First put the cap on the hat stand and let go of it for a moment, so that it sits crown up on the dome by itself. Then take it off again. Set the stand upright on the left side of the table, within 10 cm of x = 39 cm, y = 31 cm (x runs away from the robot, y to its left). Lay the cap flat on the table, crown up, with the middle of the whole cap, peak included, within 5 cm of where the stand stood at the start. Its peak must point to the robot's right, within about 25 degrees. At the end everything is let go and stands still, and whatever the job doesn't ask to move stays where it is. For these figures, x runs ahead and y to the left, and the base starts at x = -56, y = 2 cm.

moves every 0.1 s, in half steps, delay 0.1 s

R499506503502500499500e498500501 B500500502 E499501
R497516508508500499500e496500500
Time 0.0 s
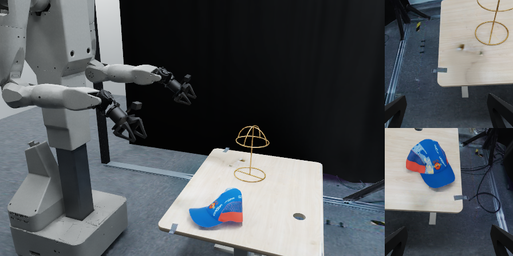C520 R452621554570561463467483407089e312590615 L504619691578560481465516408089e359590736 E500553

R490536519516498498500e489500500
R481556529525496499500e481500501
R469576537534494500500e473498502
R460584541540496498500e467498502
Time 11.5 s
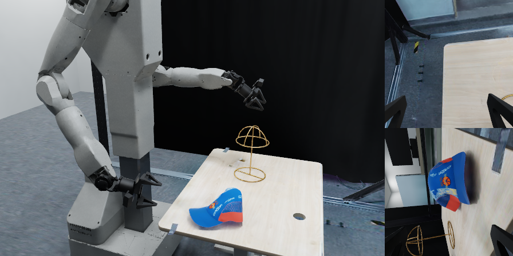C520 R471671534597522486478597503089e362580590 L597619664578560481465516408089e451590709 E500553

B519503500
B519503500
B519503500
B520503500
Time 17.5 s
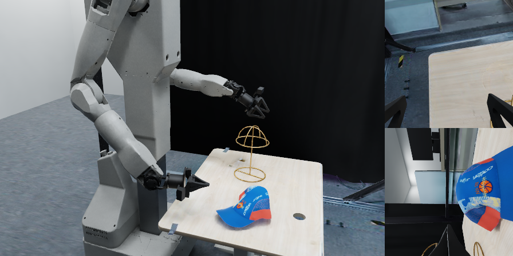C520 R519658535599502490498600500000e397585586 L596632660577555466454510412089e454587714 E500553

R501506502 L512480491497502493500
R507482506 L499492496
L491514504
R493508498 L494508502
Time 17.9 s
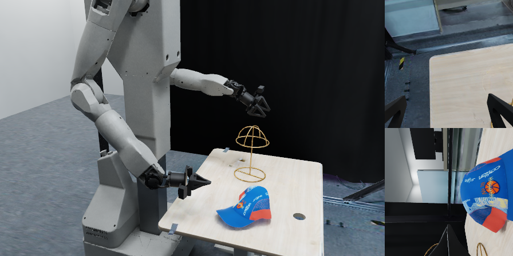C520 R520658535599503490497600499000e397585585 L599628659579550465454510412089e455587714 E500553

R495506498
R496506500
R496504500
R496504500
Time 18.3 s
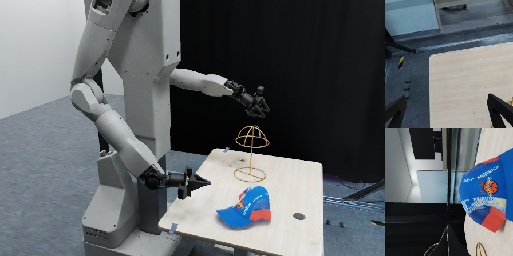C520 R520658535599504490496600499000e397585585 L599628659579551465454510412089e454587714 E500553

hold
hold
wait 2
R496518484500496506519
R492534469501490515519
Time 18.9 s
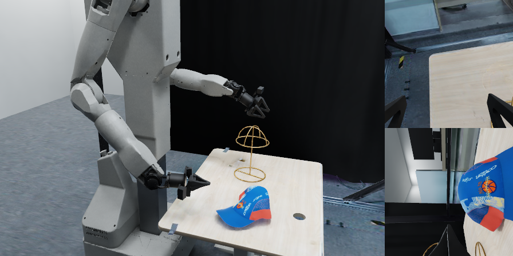C520 R519659535599504490495600500002e397585585 L599628659579551465454510412089e454587714 E500553

R491542459500490517534
R497526454496492512520
R501518463497492510511
R504510481500494506500
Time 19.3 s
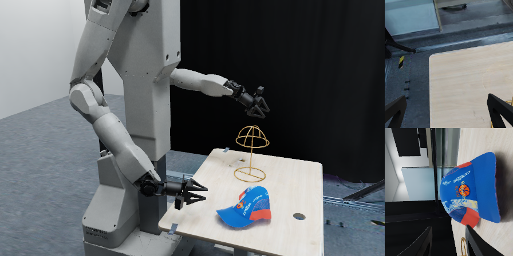C520 R516667529599515495485599500036e398585579 L599628659579551465454510412089e454587714 E500553

R502508484500496504519
R499512487500496504519
R498514488500496506511
R501510485500496504500
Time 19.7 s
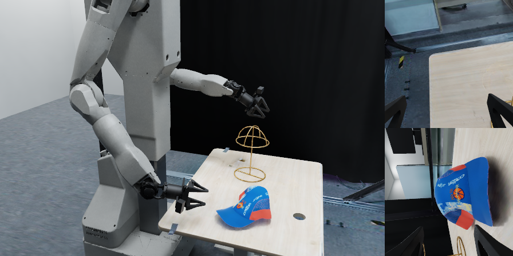C520 R516670526598519498481598500055e400585575 L599628659579551465454510412089e454587714 E500553

R503508486499496503500
R503510486500496504500
R502508489
R503502492
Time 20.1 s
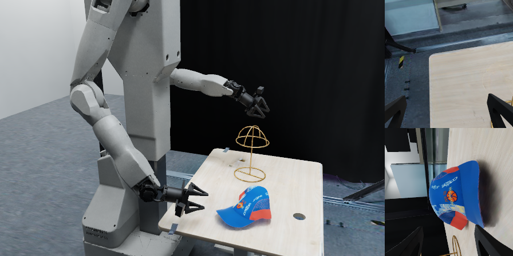C520 R516672524598522500478598500055e401585573 L599628659579551465454510412089e454587714 E500553

R503500497
R504498500
R504498500
R504498500
hold
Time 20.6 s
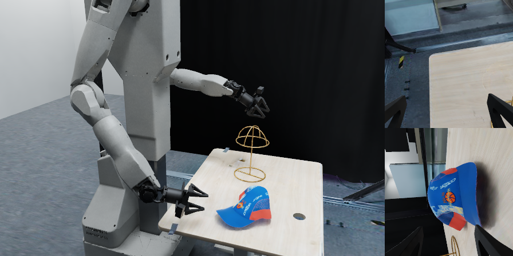C520 R516673524597522500478597500055e402585572 L599628659579551465454510412089e454587714 E500553

hold
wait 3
R512520504501498502500
R526538505
R538544505
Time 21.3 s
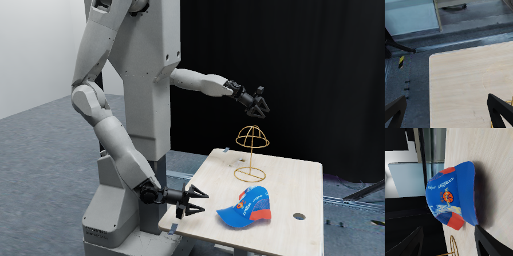C520 R516675524597523501477597500055e404585572 L599628659579551465454510412089e454587714 E500553

R543536501
R550528502
R552524506
R559512503
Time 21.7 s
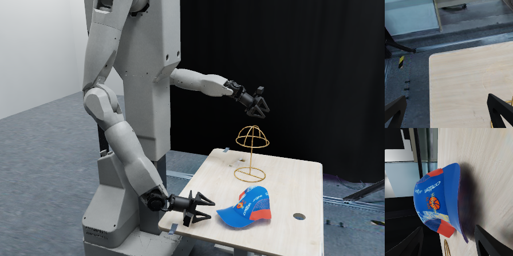C520 R524683525597524502476597500055e418587569 L599628659579551465454510412089e454587714 E500553

R562502500
R545496500
R537498503
R533502502
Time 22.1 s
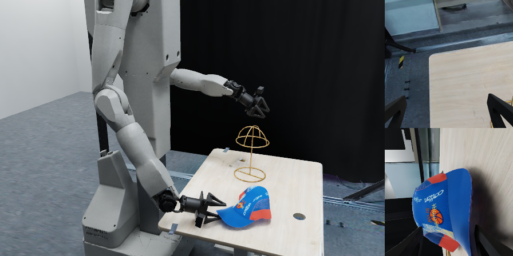C520 R535682524597522502478597499055e427588568 L599628659579551465454510412089e454587714 E500553

R527506505
R523502504499500498460
R518498502499500498460
R513494499500500494460
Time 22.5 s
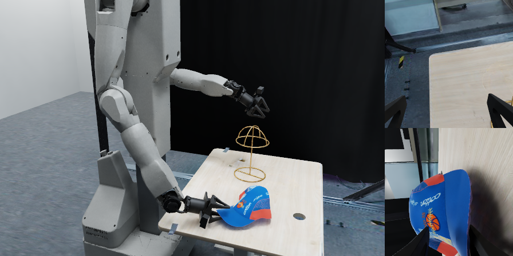C520 R537684525597523502477597499031e431588568 L599628659579551465454510412089e454587714 E500553

R507490502500500489479
R503498503500500489493
R501494504499500485494
R503490503500502483495
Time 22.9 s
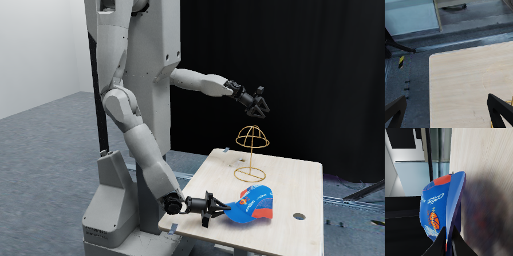C520 R539681525599512503488599499006e436587567 L599628659579551465454510412089e454587714 E500553

R505486502501502480495
R507490502501502487495
R511496500
R507496502
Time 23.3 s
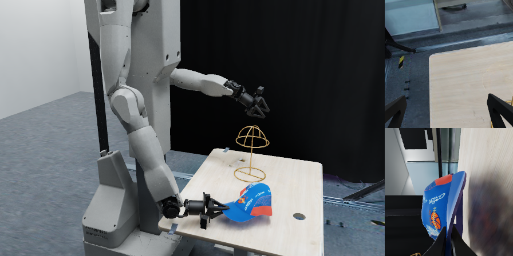C520 R538680525600505502495600500006e442587566 L599628659579551465454510412089e454587714 E500553

R503496503
R503498501
R503498503
hold
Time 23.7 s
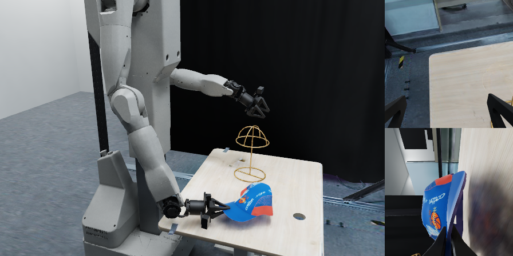C520 R538680525600505502495600500005e442587566 L599628659579551465454510412089e454587714 E500553

hold
hold
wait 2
R501482504498498501496 L473514502496504500500
R500474506 L473514502497504497500
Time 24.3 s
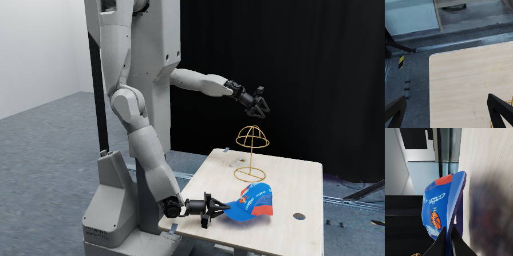C520 R540679526600505503495600499005e439587567 L598628659579550463453510412089e453587715 E500553

R496454512 L453530507495508498500
R491454516503498503496 L445534506494510496500
R489442528 L433538509492512497500
R499434532500496500496 L426546509493512498500
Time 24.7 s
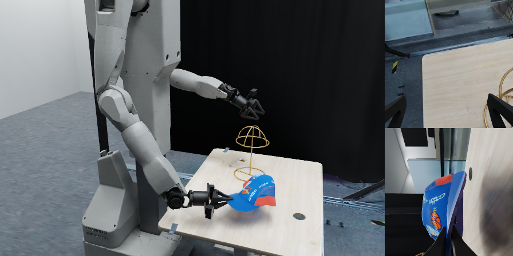C520 R541670530600506503494600500005e426588571 L588633659578545456448508415089e447585719 E500553

R502436533500494500496 L430542507493512498500
R505436535500494500496 L434538508492512497500
R505434536500494500496 L434536508492512497500
R506434538 L433540509492512497500
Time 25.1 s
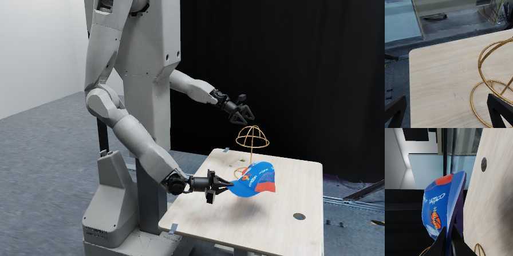C520 R543657536600507507493600498005e413588576 L576640660575540447440504420089e439581724 E500553

R505436541503494501496 L432540507492512497500
R504438544503494501496 L433540509492512497500
R506436543 L434536508494512496500
R506434538500496500496 L442540505494512496500
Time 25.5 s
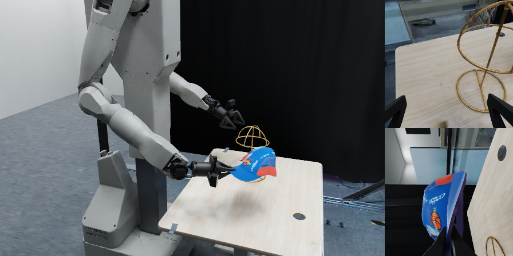C520 R545644543599508510492600498005e406587579 L563647661571535438434502425089e434578728 E500553

R507434540501494502496 L446544499492510497500
R507434540501494502496 L452546497492510497500
R509432540502494499496 L464550490494510496500
R507434540502494499496 L475558484495508498500
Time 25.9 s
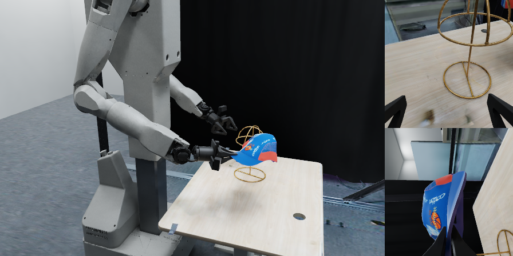C520 R546633550599510513491600497005e401586583 L554654661567530432429501430089e433578729 E500553

R506438538 L488556479495506498500
R507440542501496502496 L508550469494506496500
R509440546501494502496 L515552460494506496500
R510440543500494500496 L517554459495504498500
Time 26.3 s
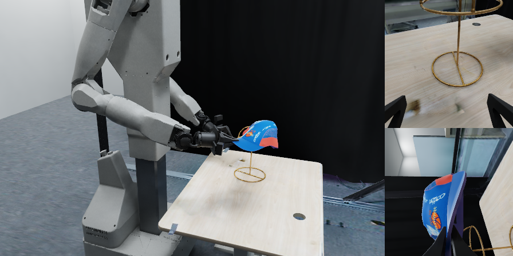C520 R548620557598511516489599497005e398585587 L550668657563527427424500435089e439581724 E500553

R510452550502494499496 L517556461497504497500
R511466558503494501496 L514560458496506495500
R513472561503494501496 L516560458494506496500
R515480567501494502496 L516532470
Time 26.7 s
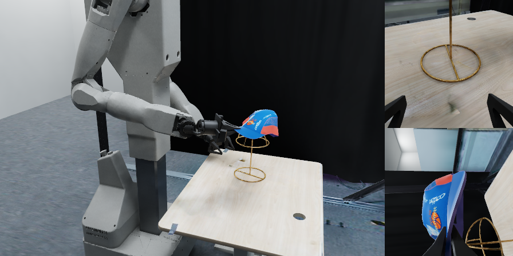C520 R551613568597512520488599497005e397585591 L550681651560524424422499438089e448586717 E500553

R516490571 L517506483
R517496568501496502496 L510492492
R518500570501494502496 L503498497
R517500568
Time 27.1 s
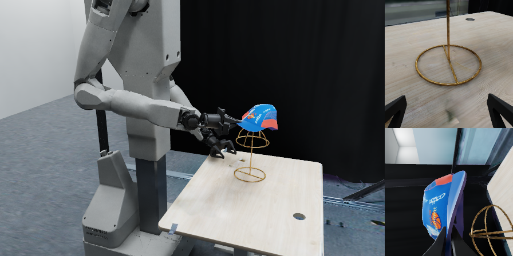C520 R554612582596513524487599497005e398586596 L553681648560523424422499438089e452587713 E500553

R516500565501496502496
R513500544
R511500534
R511500530
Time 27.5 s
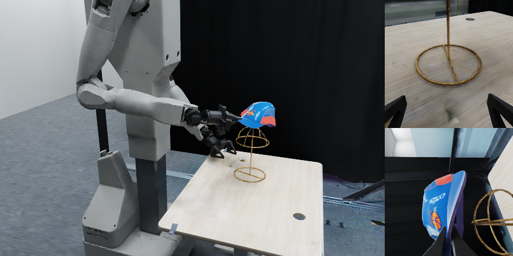C520 R556613592596514526486599497005e399586599 L553681648560523424422499438089e452587713 E500553

R511500530500498500496
R510500531
R508500521
R506500517
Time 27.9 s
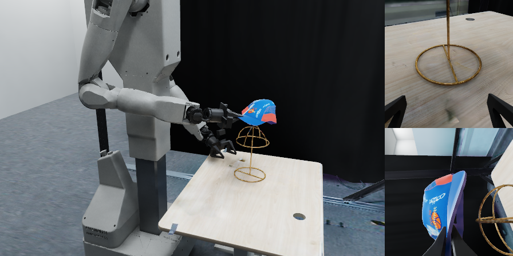C520 R558611598596513526487599497005e400586602 L553681648560523424422499438089e452587713 E500553

R506502515501498502496
R505502518
R506500515
R506500517e503502492
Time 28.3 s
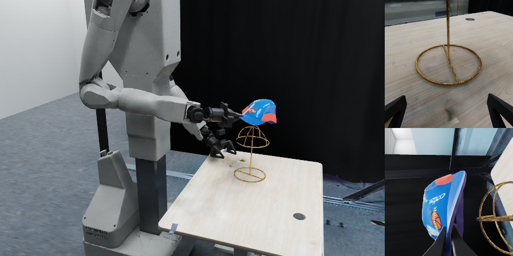C520 R558612600595514527486599497005e401586602 L553681648560523424422499438089e452587713 E500553

R504500511e502502489
hold
R500502496
R500502494
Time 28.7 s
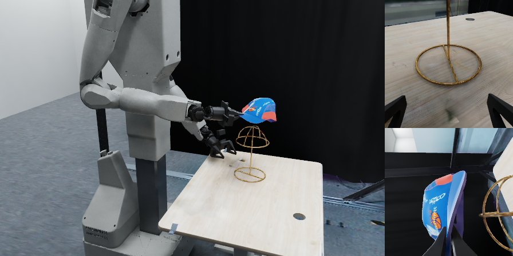C520 R559612603595514528486599497005e401586602 L553681648560523424422499438089e452587713 E500553

hold
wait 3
R495526498499498496496
R488550496498496494496
R485568495
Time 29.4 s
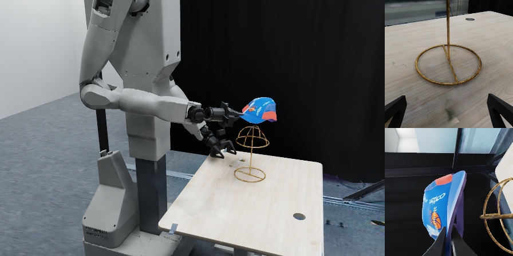C520 R559615602595511528490599497005e401586601 L553681648560523424422499438089e452587713 E500553

R490560497
R497544499
R501520502
R501518504
